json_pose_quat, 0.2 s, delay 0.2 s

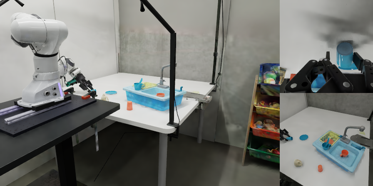R 547 226 26, 18 -65 -74, 97 26 1, 54. Camera -643 -901 468, 84 47 -28, 49 -87 0
{"arm": {"position": [0.547, 0.226, 0.026], "rotation": [0.289, 0.568, 0.739, -0.218], "gripper": 0.054}}

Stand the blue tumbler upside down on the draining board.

{"arm": {"position": [0.550, 0.221, 0.023], "rotation": [0.302, 0.565, 0.730, -0.236]}}
